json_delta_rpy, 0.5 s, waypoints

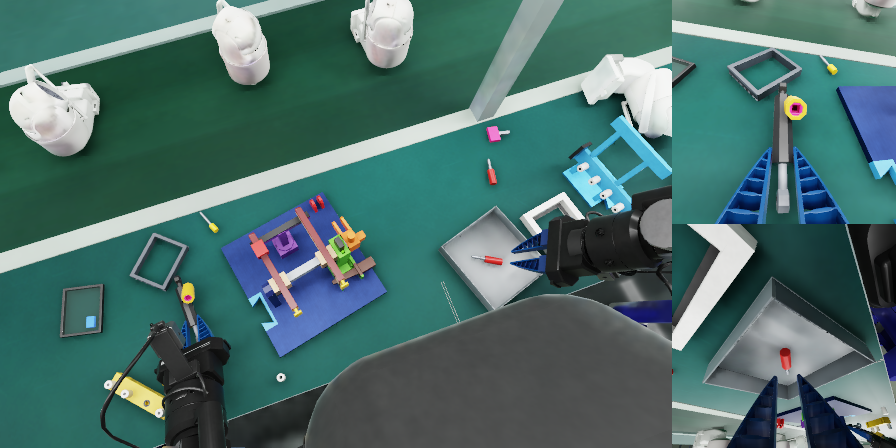R 246 -368 59, 26 42 -87, -85 53 0, 19. L 327 235 29, 84 2 -54, 11 -99 13, 20. Camera 144 23 878, 31 -11 -94, -33 -95 0

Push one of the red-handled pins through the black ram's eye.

{"right": {"position": {"x": -0.1, "y": 0.5, "z": 0.3}, "grip": 0.18}, "left": {"position": {"x": 18.9, "y": -6.5, "z": 35.0}, "rotation": {"roll": 0.0, "pitch": 0.0, "yaw": -0.1}, "grip": 0.00}}
